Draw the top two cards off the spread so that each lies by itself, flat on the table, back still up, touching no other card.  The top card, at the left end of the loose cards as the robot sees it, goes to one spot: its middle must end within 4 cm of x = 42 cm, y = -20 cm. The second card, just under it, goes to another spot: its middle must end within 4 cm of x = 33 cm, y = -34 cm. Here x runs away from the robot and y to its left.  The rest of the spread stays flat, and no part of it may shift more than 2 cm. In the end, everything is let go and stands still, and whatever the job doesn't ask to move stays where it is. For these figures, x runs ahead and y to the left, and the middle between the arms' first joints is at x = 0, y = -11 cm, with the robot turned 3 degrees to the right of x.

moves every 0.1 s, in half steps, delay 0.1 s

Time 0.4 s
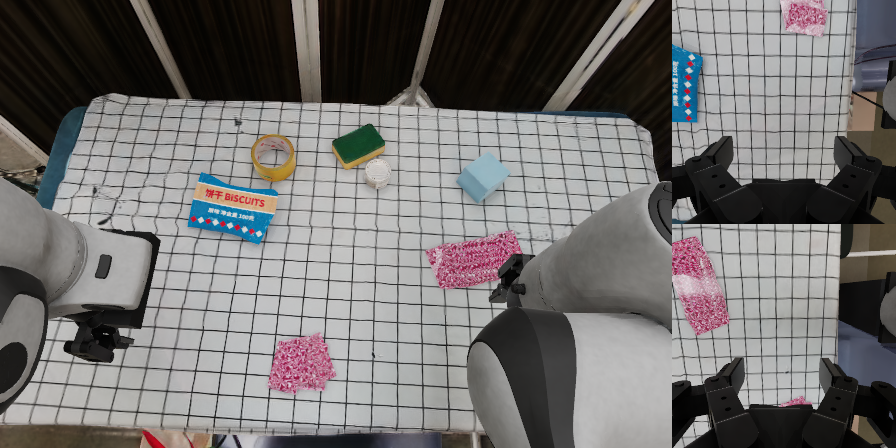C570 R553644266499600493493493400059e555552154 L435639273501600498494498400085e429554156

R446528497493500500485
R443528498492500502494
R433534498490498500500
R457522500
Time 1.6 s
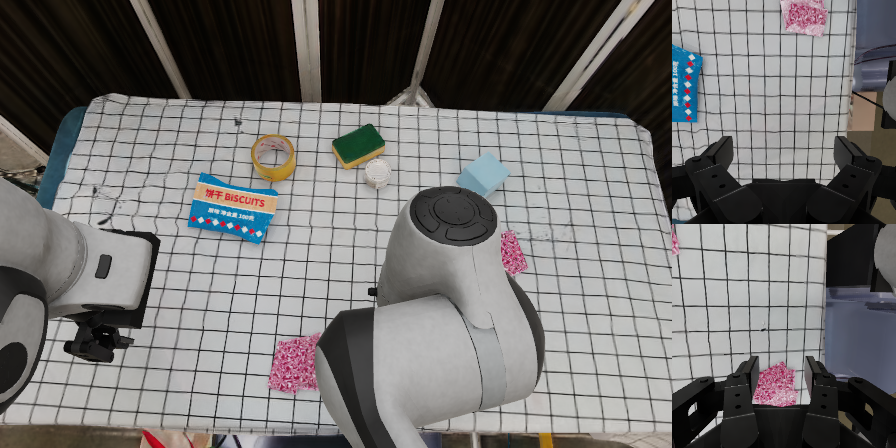C570 R520662263499598478496478403039e553547174 L435639273501600498494498400085e429554156

R458520501494500501500
R449522497493500503500
R430536493490498500500
R452526499
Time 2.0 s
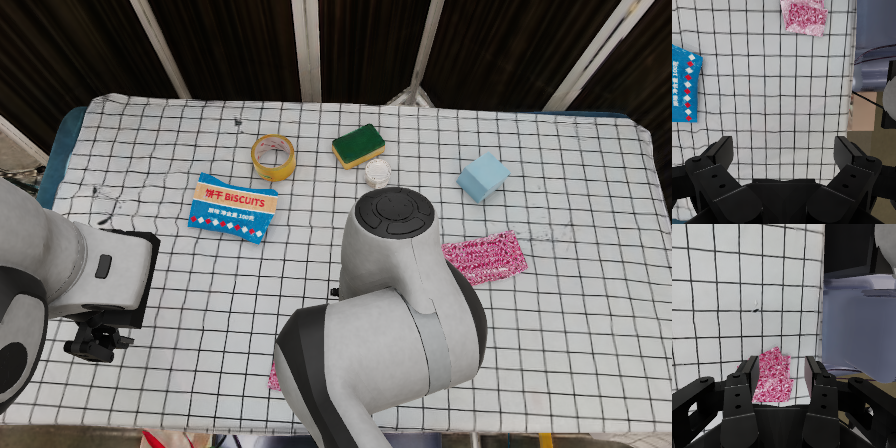C570 R510667262499596473497473404039e551546183 L435639273501600498494498400085e429554156

R458520501494500501500
R450522495494500501500
R431534491491500499500
R452526499493500500500
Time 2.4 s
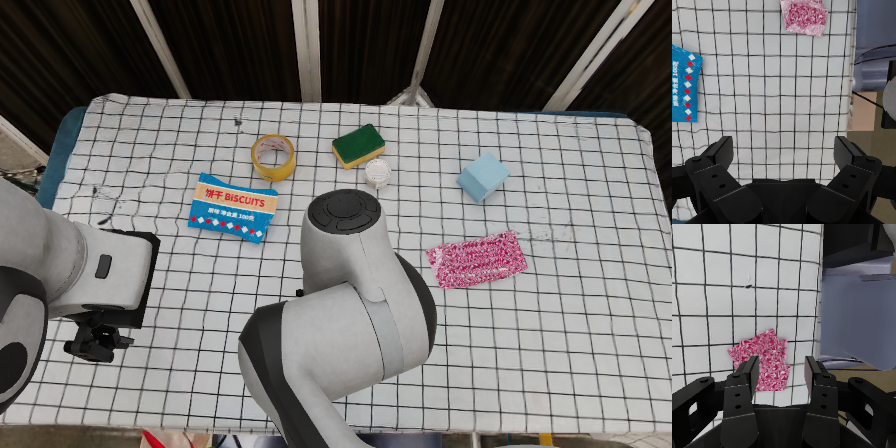C570 R499673261499595468498468405039e548546193 L435639273501600498494498400085e429554156

R460520502494500501500
R451524498493500500500
R431534491490498500500
R451526498494498501500
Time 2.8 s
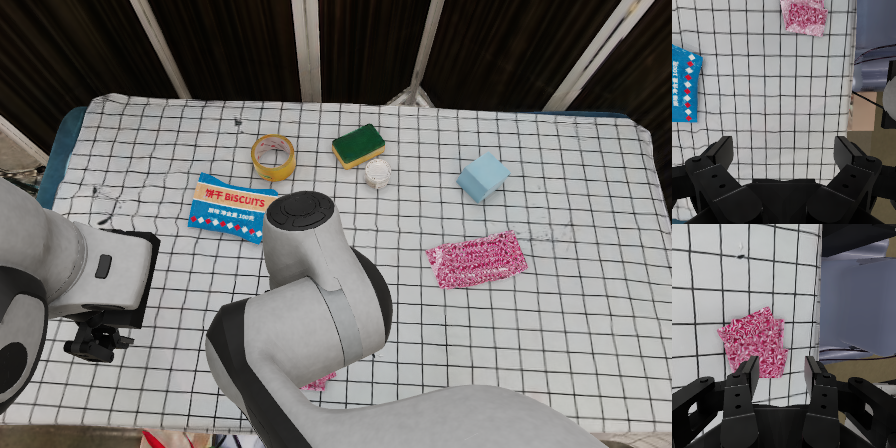C570 R489678260499593463498463407039e544548203 L435639273501600498494498400085e429554156

R466516503496500499500
R468514497496500499500
R459520496
R470520499496500499500
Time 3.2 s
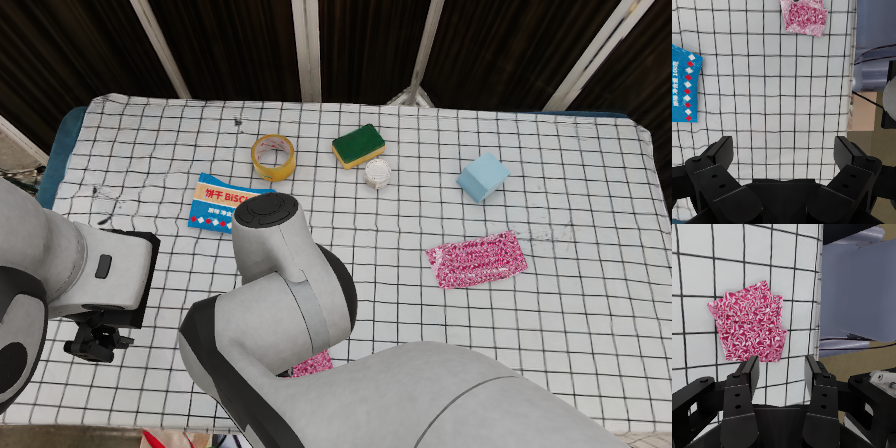C570 R481682259499592460499460408039e541551210 L435639273501600498494498400085e429554156

R480510501
R483506500
R486506500498498499500
R487508498
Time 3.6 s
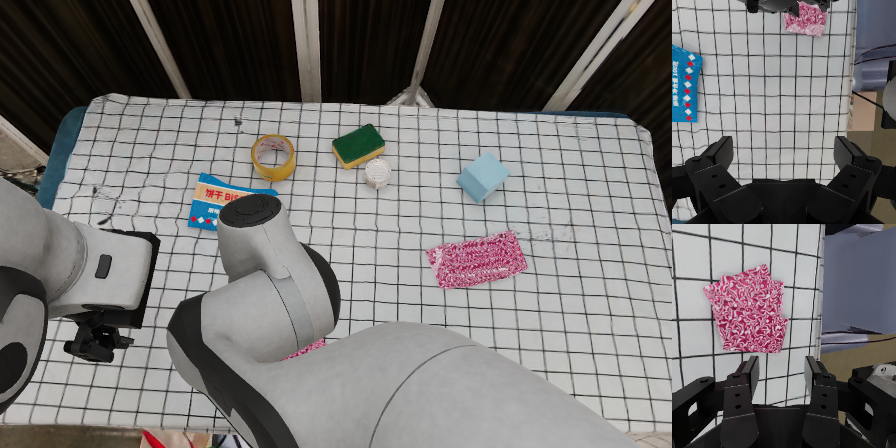C570 R476685259499591458499458409039e539553215 L435639273501600498494498400085e429554156

R486508500497500501500
R486508500
R486508500
R489506498498500499500
